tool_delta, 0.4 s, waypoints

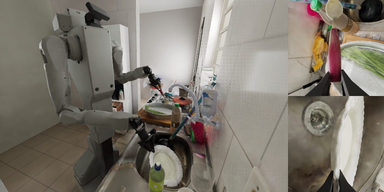R 55 573 563, 51 79 -35, 65 -61 -45, 7. L 140 296 963, 50 71 -49, -80 60 5, 16. Base. Head 24 58. Camera 601, 0 34 94, 100 0 0

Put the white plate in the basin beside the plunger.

R498489519500499500493 L500500500500500500484 B500500500 E500501
